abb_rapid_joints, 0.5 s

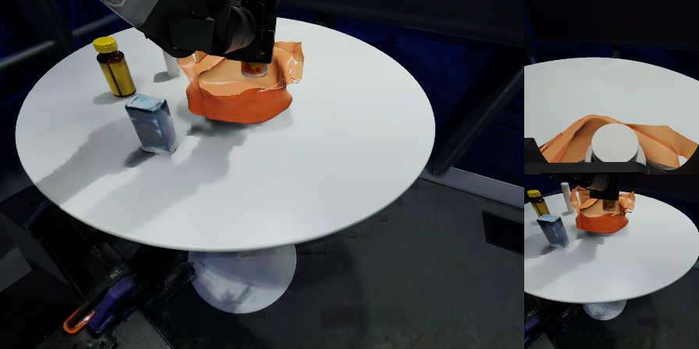R joints -9 116 65 33 -31 -11, 544 -8 94, 89 38 -26, 40 -92 3, 52. Camera 149 -347 312, 53 40 -75, 64 -77 3
MoveAbsJ [-9.4,116.4,65.5,32.9,-31.4,-11.5], vmax, fine, tool0;
g_MoveTo 51.8;

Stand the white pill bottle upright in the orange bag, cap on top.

MoveAbsJ [-8.8,123.1,62.5,45.6,-32.4,-8.0], vmax, fine, tool0;
g_MoveTo 37.6;
